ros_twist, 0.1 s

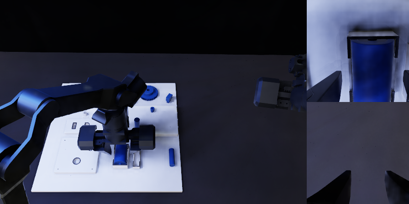R 332 -301 212, 69 -11 -71, -16 -99 0, 28. L 280 102 40, 3 -1 -100, 3 -100 1, 49. Camera -117 2 705, 65 2 -76, 2 -100 0

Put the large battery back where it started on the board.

right_twist: {linear: {x: 0.000, y: 0.000, z: 0.000}, angular: {x: 0.00, y: 0.00, z: 0.00}}
right_gripper: {position: 0.028}
left_twist: {linear: {x: -0.007, y: 0.009, z: 0.005}, angular: {x: 0.00, y: 0.00, z: 0.00}}
left_gripper: {position: 0.049}
